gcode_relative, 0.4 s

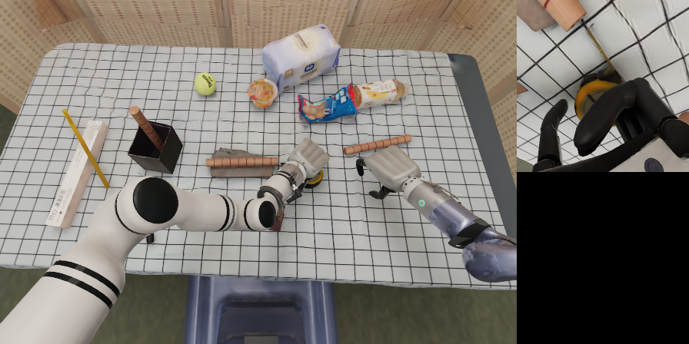R 369 -261 86, -10 25 -96, 93 37 0, 44, tips -9 87 125, -20 125 145, -22 77 84, -37 81 73, -51 82 59. L 411 -130 27, -15 -20 -97, 80 -60 0, 95, tips 0 66 142, 12 153 148, 16 79 82, 31 83 70, 47 86 60. Camera 142 7 739, 36 1 -93, 1 -100 -1

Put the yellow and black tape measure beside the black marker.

T1 G91 G1 X0.0 Y0.0 Z0.0 A0.0 B0.0 C0.0 S49.9
T2 G91 G1 X0.2 Y-0.4 Z0.3 A0.0 B0.0 C0.0 S101.0
